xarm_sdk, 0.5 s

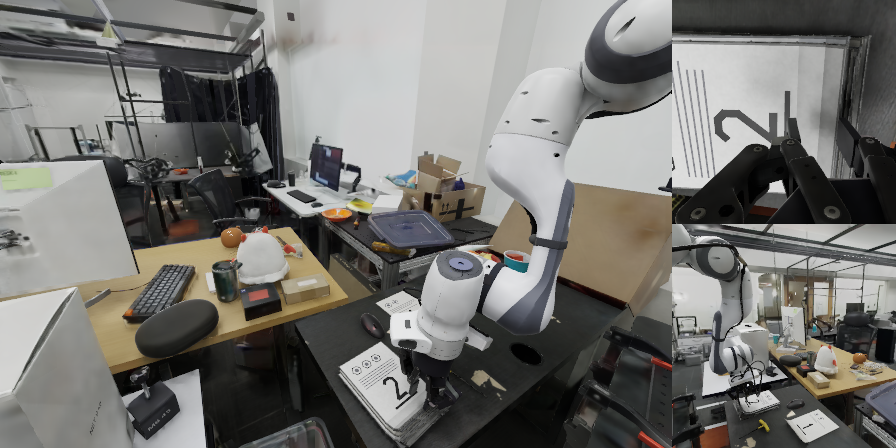R 438 188 60, 9 -1 -100, -99 8 -9, 35. Camera 241 588 615, 72 -60 -36, -64 -77 0
arm.set_servo_cartesian([438.1, 187.8, 60.3, -174.7, -0.3, -94.5])
arm.set_gripper_position(344)

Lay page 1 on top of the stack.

arm.set_servo_cartesian([437.3, 188.1, 104.7, -174.7, -0.3, -94.4])
arm.set_gripper_position(345)
